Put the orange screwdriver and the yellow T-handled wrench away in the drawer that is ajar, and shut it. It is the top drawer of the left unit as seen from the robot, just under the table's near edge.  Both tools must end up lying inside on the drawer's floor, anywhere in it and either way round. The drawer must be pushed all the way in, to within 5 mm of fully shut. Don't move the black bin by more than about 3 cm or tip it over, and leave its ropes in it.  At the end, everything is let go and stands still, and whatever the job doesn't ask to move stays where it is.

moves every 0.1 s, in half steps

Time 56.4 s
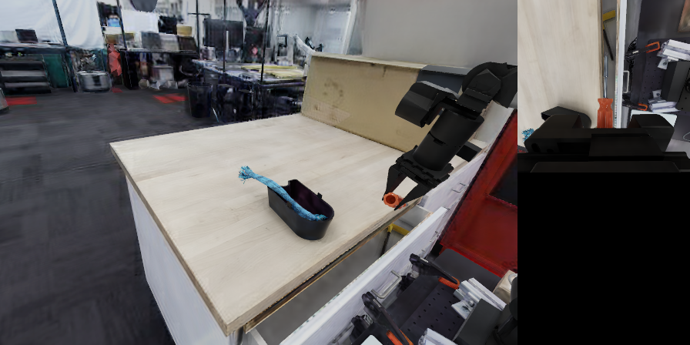C529 R573573354491597521559522422025

R500500484500504516490
R497500490502504516490
R497500492504504516490
R497500494504506514490
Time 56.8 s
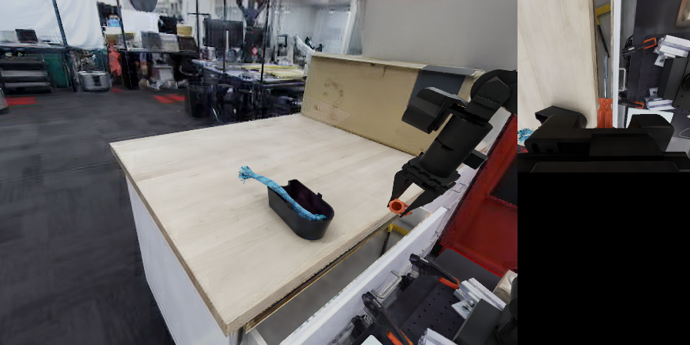C529 R574574351489598519558522422025

R497500494504506516490
R496498496504506514490
R494496501504504514490
R491492505505504511490
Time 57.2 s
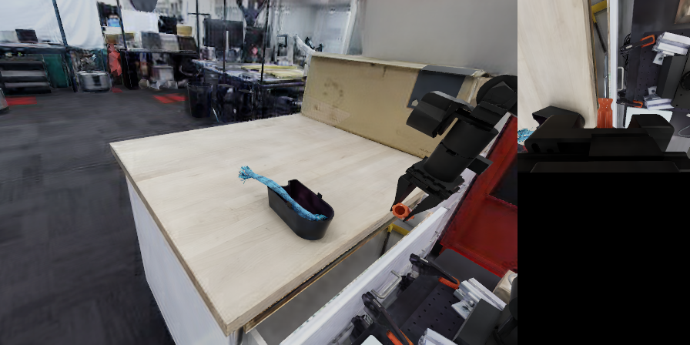C529 R575575350487598518557522421025

R491492505505504511490
R491492505505504511490
R491492505505504509490
R492492505505504509490
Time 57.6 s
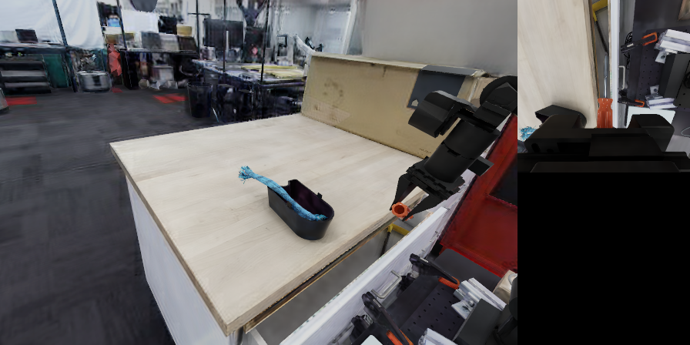C529 R575575350485597519556524421025

R494494505505502506490
R496498502
hold
hold
